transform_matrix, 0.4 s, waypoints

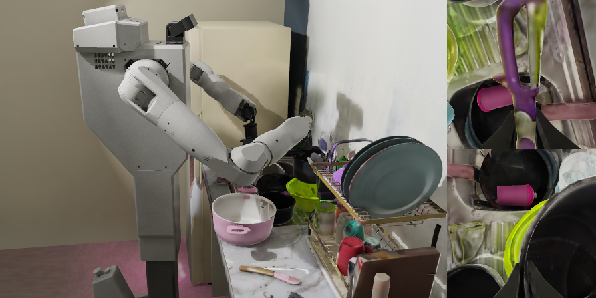R 575 122 227, -2 58 -82, 99 13 7, 8. L 409 241 172, 14 -20 -97, -97 17 -17, 18. Base. Head 0 62. Camera 303 -1658 906, -2 94 -34, 100 2 0
right matrix: -0.143 0.990 -0.016 0.575 0.806 0.126 0.578 0.122 0.574 0.070 -0.816 0.227; gripper: 0.008
left matrix: -0.198 -0.971 0.135 0.409 -0.965 0.170 -0.198 0.241 0.169 -0.170 -0.971 0.172; gripper: 0.018
base: 0.000 0.000 0.000
head: 0.000 1.089

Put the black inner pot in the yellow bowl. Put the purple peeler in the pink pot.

right matrix: -0.136 0.991 -0.014 0.584 0.812 0.119 0.572 0.129 0.568 0.067 -0.820 0.177; gripper: 0.000
left gripper: 0.000
base: 0.000 0.000 0.001
